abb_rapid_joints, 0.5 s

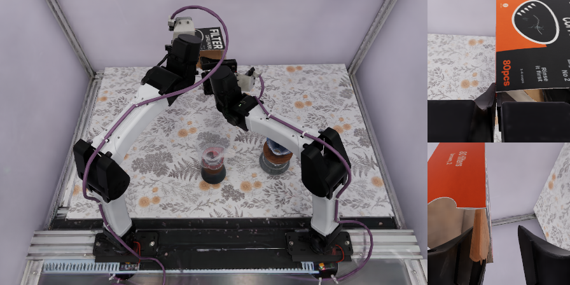R joints 42 110 92 3 33 99, 480 46 299, 97 14 -20, -20 -2 -98, 54. L joints -33 105 109 -31 -37 -14, 474 116 331, 93 12 -35, 11 -99 -6, 2. Camera -181 9 953, 51 2 -86, 0 -100 -2
T_ROB_R: MoveAbsJ [41.8,110.4,92.2,3.5,33.3,98.6], vmax, fine, tool0;
T_ROB_R: g_MoveTo 54.5;
T_ROB_L: MoveAbsJ [-33.0,105.1,109.3,-31.2,-37.4,-13.5], vmax, fine, tool0;
T_ROB_L: g_MoveTo 2.1;

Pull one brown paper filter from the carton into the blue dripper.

T_ROB_R: MoveAbsJ [40.9,112.5,94.9,4.4,31.6,97.3], vmax, fine, tool0;
T_ROB_R: g_MoveTo 54.2;
T_ROB_L: g_MoveTo 0.0;
